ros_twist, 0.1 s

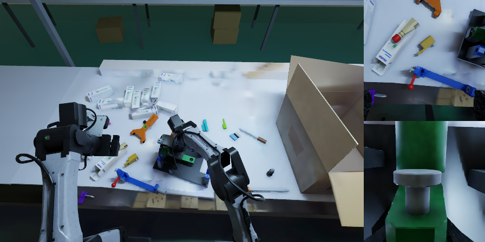R 388 48 57, 9 25 -97, 96 -28 1, 30. L 271 280 310, 46 0 -89, 2 -100 1, 94. Camera -53 -8 872, 62 3 -78, 4 -100 -1

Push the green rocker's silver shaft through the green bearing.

right_twist: {linear: {x: 0.005, y: 0.021, z: 0.001}, angular: {x: 0.02, y: -0.01, z: 0.01}}
right_gripper: {position: 0.000}
left_twist: {linear: {x: 0.000, y: 0.000, z: 0.000}, angular: {x: 0.00, y: 0.00, z: 0.00}}
left_gripper: {position: 0.094}
